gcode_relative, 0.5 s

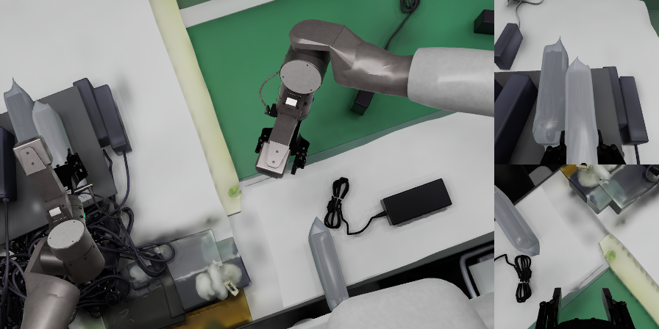R 371 -13 130, -35 24 -90, 64 77 -5, 53. L 507 371 146, 79 4 -62, 5 -100 0, 32. Camera 141 131 1255, 21 -7 -97, -33 -94 0

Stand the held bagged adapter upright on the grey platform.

T1 G91 G1 X-145.0 Y-27.7 Z-51.8 A3.7 B1.0 C27.4 S54.2
T2 G91 G1 X0.0 Y0.0 Z0.0 A0.0 B0.0 C0.0 S0.0
